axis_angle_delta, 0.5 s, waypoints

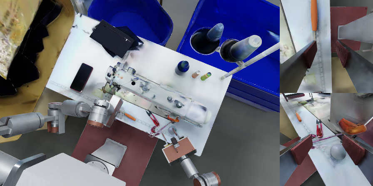R 329 -264 70, 50 61 -61, 78 -62 2, 59. L 299 43 68, -10 -14 -99, -100 4 9, 38. Camera 339 -88 1141, 12 6 -99, 42 -91 0

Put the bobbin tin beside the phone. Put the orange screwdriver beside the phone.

right position: 0.8 -3.3 -1.7; rotation: 0.24 -0.01 -0.97 5.6; gripper: 6.0
left position: 2.3 -6.9 -1.5; rotation: -0.73 -0.44 -0.52 9.0; gripper: 3.5
